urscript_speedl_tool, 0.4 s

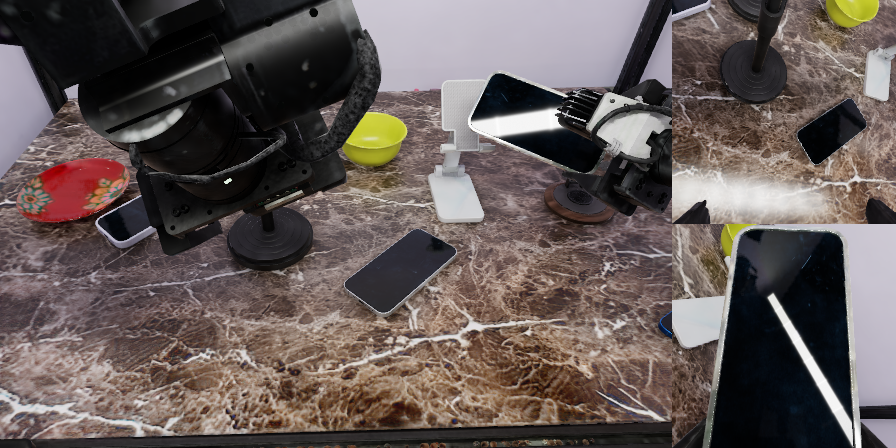R 281 281 451, -35 38 86, 42 -75 51, 76. L -62 243 306, 13 81 58, 92 -31 22, 94. Camera 435, -1 66 75, 100 1 0

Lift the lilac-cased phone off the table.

speedl(in_tool([0.041, 0.139, 0.136, 0.54, 0.42, -0.46]), a=5) # right
rq_move(90) # right
speedl(in_tool([0.055, -0.237, 0.097, 0.22, -0.44, 0.65]), a=5) # left
rq_move(0) # left
